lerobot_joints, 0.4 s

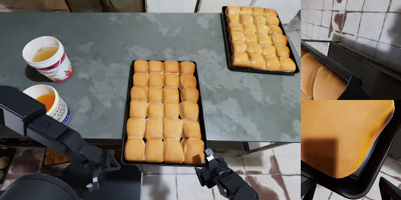R joints 40 52 -41 -66 -25 66 20, 138 -612 26, 42 20 -89, 44 -90 0, 79. L joints 56 11 -114 94 0 -26 -24, 121 -248 56, -20 -67 -71, -21 74 -64, 0. Camera 78 -391 754, 45 2 -89, 3 -100 -1
{"right_j1.pos": 39.9, "right_j2.pos": 51.5, "right_j3.pos": -41.2, "right_j4.pos": -66.2, "right_j5.pos": -25.1, "right_j6.pos": 66.1, "right_j7.pos": 19.5, "right_grip.pos": 79, "left_j1.pos": 56.1, "left_j2.pos": 10.8, "left_j3.pos": -113.9, "left_j4.pos": 93.7, "left_j5.pos": -0.5, "left_j6.pos": -25.6, "left_j7.pos": -24.1, "left_grip.pos": 0}

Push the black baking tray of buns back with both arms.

{"right_j1.pos": 39.6, "right_j2.pos": 45.5, "right_j3.pos": -40.7, "right_j4.pos": -77.7, "right_j5.pos": -35.4, "right_j6.pos": 58.0, "right_j7.pos": 33.8, "right_grip.pos": 80, "left_j1.pos": 57.8, "left_j2.pos": 10.2, "left_j3.pos": -114.9, "left_j4.pos": 88.4, "left_j5.pos": -7.1, "left_j6.pos": -29.8, "left_j7.pos": -14.6, "left_grip.pos": 0}
